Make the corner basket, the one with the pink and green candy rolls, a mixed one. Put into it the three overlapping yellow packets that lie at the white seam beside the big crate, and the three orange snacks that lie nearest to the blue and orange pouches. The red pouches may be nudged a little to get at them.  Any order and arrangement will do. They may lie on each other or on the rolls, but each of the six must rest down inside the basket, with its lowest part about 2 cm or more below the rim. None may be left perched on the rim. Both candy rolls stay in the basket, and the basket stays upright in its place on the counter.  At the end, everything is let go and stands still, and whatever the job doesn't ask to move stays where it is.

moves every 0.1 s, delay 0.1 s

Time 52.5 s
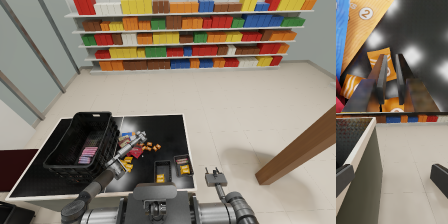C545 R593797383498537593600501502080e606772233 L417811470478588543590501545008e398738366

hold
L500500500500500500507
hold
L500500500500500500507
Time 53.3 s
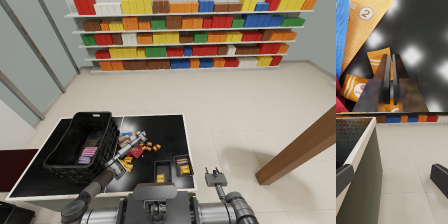C545 R593797383498537593600501502080e606772233 L417811470478588543590501545002e398738366

hold
L500500500500500500507
hold
L497501499499499500540
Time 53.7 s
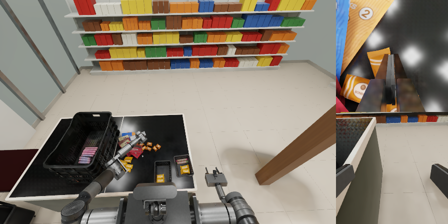C545 R593797383498537593600501502080e606772233 L417811470478588543590501545000e398738366

L495501499499498500540
L494501499499497500532
L494503499499497500511
L496503499
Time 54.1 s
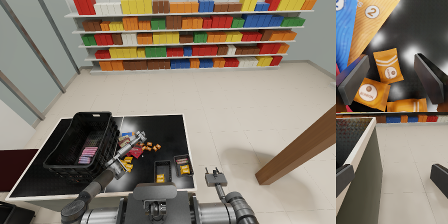C545 R593797383498537593600501502080e606772233 L414812469476588540588502547049e398738366

L497502499499499500500
L498502499
hold
hold
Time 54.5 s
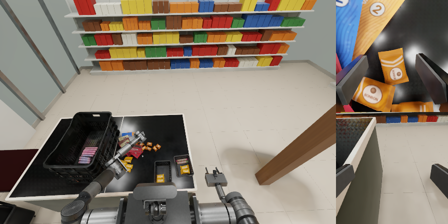C545 R593797383498537593600501502080e606772233 L413813469475589539587503549050e399737367

hold
L502506499499499498500
L503512498498497496500
L501512498499498497500
L501510499
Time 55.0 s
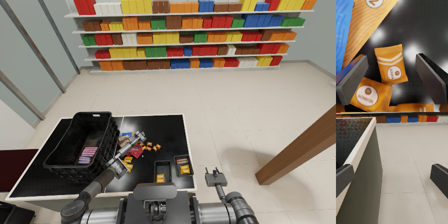C545 R593797383498537593600501502080e606772233 L414816469477590537586501550050e400736367

L500510499
L500508499
L500505500500500500495
L500502500500500500495
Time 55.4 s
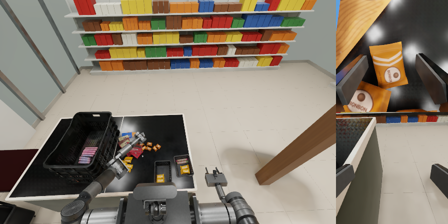C545 R593797383498537593600501502080e606772233 L414819469478590538586499551049e401736367

L501501500500500500494
L501501500500500500494
L500501500500500500494
L500502500500500500494
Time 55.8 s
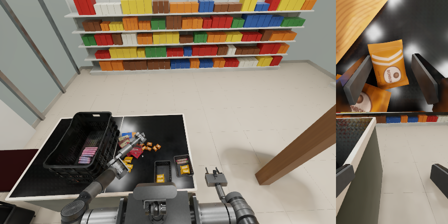C545 R593797383498537593600501502080e606772233 L414820468479590537586500551041e402736367

L500501499500500500494
L500500500500500500494
L500500500500500500494e499495502
L500500500500500500494
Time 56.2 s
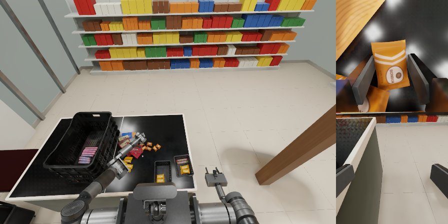C545 R593797383498537593600501502080e606772233 L415821468479590537586499551033e402737367

L498499501500500501494
L500500500500500500495
L501500500500500500495
L499501499500500500507
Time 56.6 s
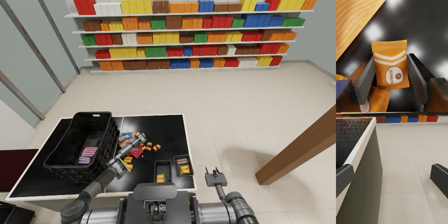C545 R593797383498537593600501502080e606772233 L415821468478590537586500551031e401736367

hold
hold
hold
hold
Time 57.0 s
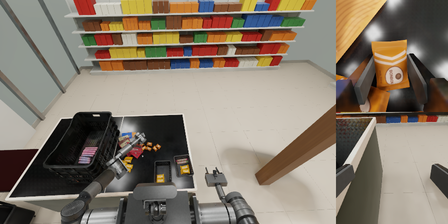C545 R593797383498537593600501502080e606772233 L414820468478590538586500550031e400736367

hold
L500497501
L499495502
L499490503502500500500
L499486504
L499479502
L500473498499500500500
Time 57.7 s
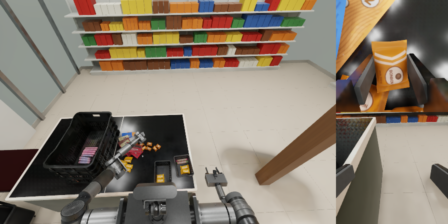C545 R593797383498537593600501502080e606772233 L414816469478590539586499551031e398736367

L508467493
L515463489
L529468479501509500500
L542473470501518499500
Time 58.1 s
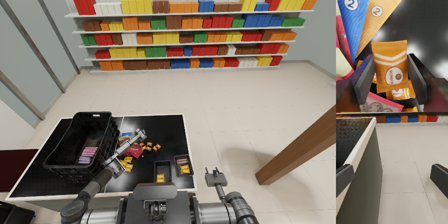C545 R593797383498537593600501502080e606772233 L419802465479590539587500549031e394737367

L550484464501525498500
L552490461501529499500e492530484
L553494458501530499500e498530483
L553499456500529498500
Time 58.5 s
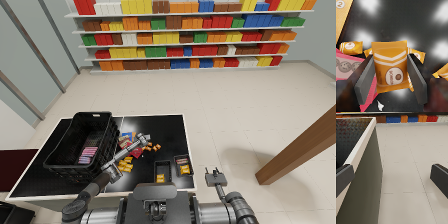C545 R593797383498537593600501502080e606772233 L441794451496589545599499512031e389746362

L553497458500529498500
L551498458501529499500
L551498457501530499500e512520486
L550500456500530499500e518521485
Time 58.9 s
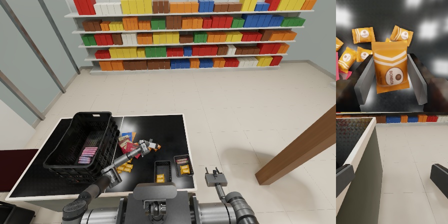C545 R593797383498537593600501502080e606772233 L464792433518589543594497467031e389752358

L555502453499529498500
L553500455501529498500
L551499457501529499500e520507493
L551499456500529499500e527506492
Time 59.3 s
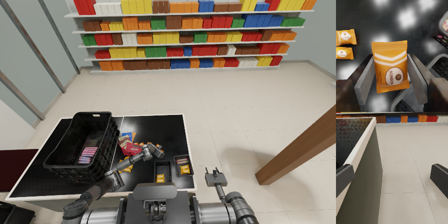C545 R593797383498537593600501502080e606772233 L487792416536588532570497429031e396757355

L555498454500529498500
L552499455501529498500
L549502459501528499500
L548505462500527499500e536495495
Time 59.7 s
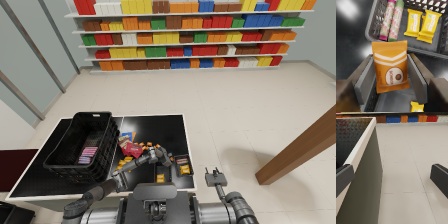C545 R593797383498537593600501502080e606772233 L509793397548587513532497405031e406757353

L542514470500519499500e536503487
L538521473500511499500
L528528481500505500500
L519531490
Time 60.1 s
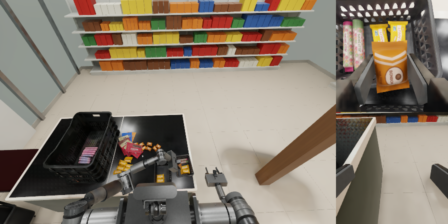C545 R593797383498537593600501502080e606772233 L526800386551586502507497400031e419757350

L512529494
L508527497e512512483
L506521498e511511483
L506516496
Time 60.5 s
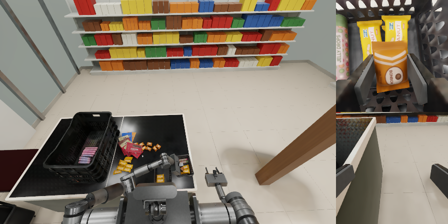C545 R593797383498537593600501502080e606772233 L531812385550586502507498400031e424760346

L503508498499500500514
L500502499500500500511
hold
hold
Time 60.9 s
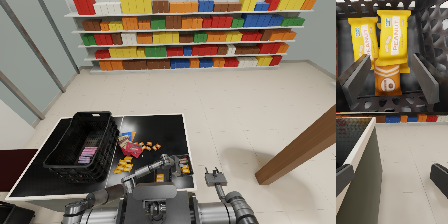C545 R593797383498537593600501502080e606772233 L532815384551586501507497400043e425761344

hold
hold
L495484500
L490469500
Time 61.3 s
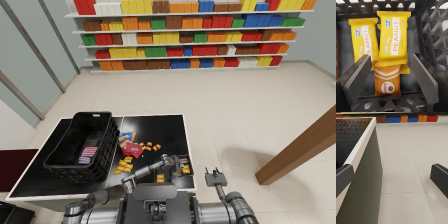C545 R593797383498537593600501502080e606772233 L532814384550586501507497400043e425761344

L483458501500500500507
L477452502500500499507
L474455503501500499514
L473459503501500500513
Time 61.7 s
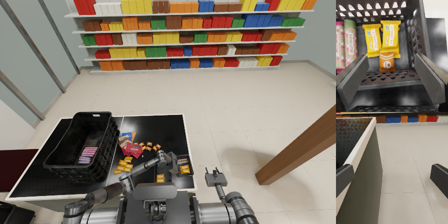C545 R593797383498537593600501502080e606772233 L524796383551586500507497400054e420760347

L485477502
L497494502
hold
hold
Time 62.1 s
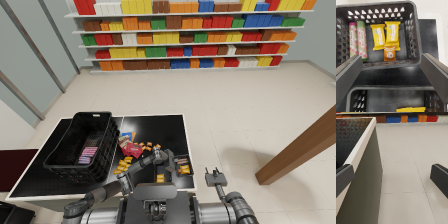C545 R593797383498537593600501502080e606772233 L519788384551586501507498400062e417758350

L496502509500498501500e498499502
L485507533501494503500e495495506
L468514563502488506500e491490511
L450518586502482508500e487484516
L431519598501478510500e485480519
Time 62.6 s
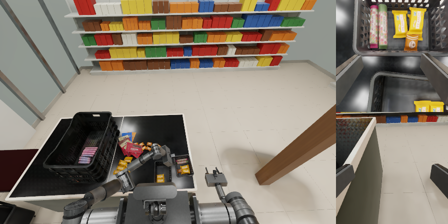C545 R593797383498537593600501502080e606772233 L509793401545589508520499402062e414755353

L414517601500477510500e483476520
L402516594499476510500e482473521
L397512580498477509500e482472519
L399510563497479508500e484472517
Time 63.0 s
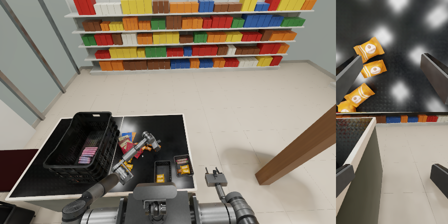C545 R593797383498537593600501502080e606772233 L471801440526595519551503414062e407745361

L411507545496481506500e486474515
L426506530496485504500e488477512
L446504518497490502500e490482509
L469502508498494501500e494489505
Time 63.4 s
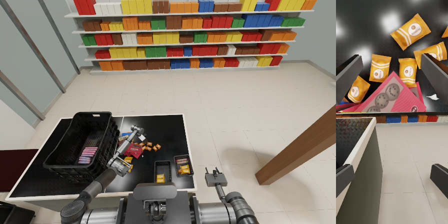C545 R593797383498537593600501502080e606772233 L435805457514597518571503429062e401736366

L488500503e499494502
L498499501
hold
hold
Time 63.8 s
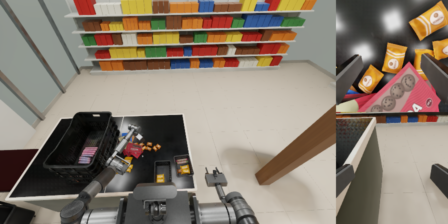C545 R593797383498537593600501502080e606772233 L429805458512598518573503432062e400734367

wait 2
L502509500500499500495
L505518499500499500495
L506520498500499500494
L505519498500499499494
L504517498500499499494
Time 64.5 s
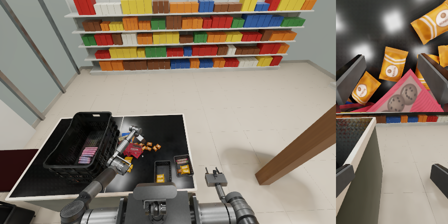C545 R593797383498537593600501502080e606772233 L431811459513597519574503433054e401734367

L502516499500500500494
L500514498499500500495e497496502
L499511498e495498502
L496508499
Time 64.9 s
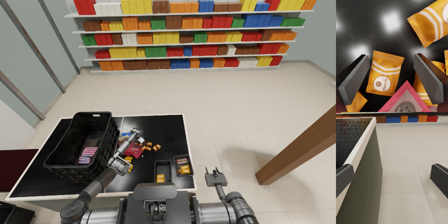C545 R593797383498537593600501502080e606772233 L432818458514597518575502433047e402735367

L498507499
L499505499500500500495
L500502500500500500495
L501502500500500500494
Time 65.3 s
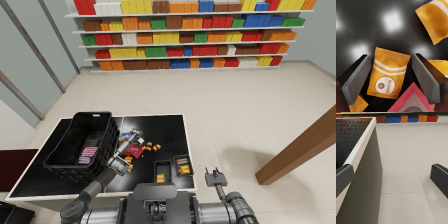C545 R593797383498537593600501502080e606772233 L431820458513597518575502434043e401735367

L500502500500500500494
L500501500500500500494e494500501
L501500500500500500494e495500501
L497500500501500501494
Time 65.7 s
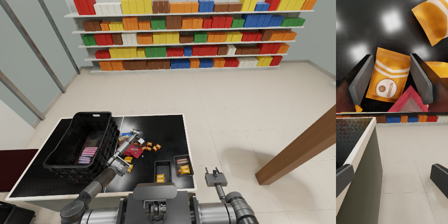C545 R593797383498537593600501502080e606772233 L432821457513597518575502434037e401734367

L499500500500500500495
L500500500500500500495e501498501
L500498501500500501507
hold
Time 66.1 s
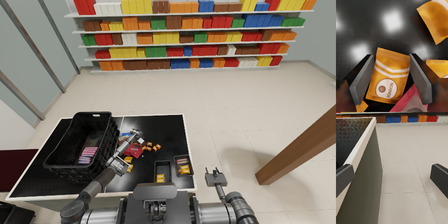C545 R593797383498537593600501502080e606772233 L431821458513598518575503434036e400734367

hold
hold
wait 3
L501499502501500500500
L502497503502500500500
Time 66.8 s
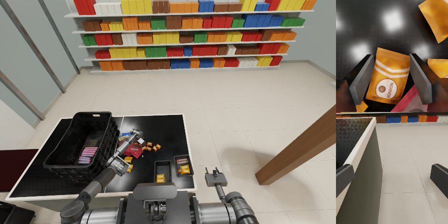C545 R593797383498537593600501502080e606772233 L431821458512598518575503434036e400734367

L503494504503500500500
L503491506504500500500
L502483504
L501477502
